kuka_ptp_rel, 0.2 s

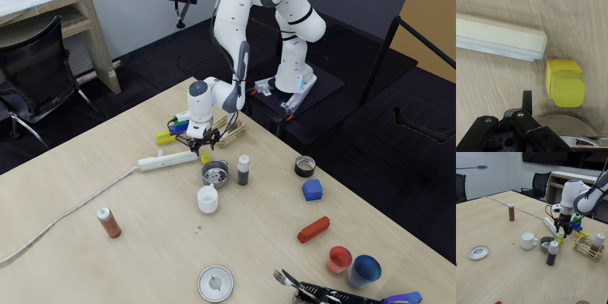R joints -7 37 11 -117 -15 152 -63, 579 48 77, -1 -1 -100, -97 23 1, 66. Camera 1091 795 1122, -42 -49 -76, -76 65 0

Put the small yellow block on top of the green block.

PTP_REL {A1 0.39, A2 1.86, A3 -0.55, A4 0.77, A5 -0.43, A6 1.16, A7 0.25}
GRIP(65.5)
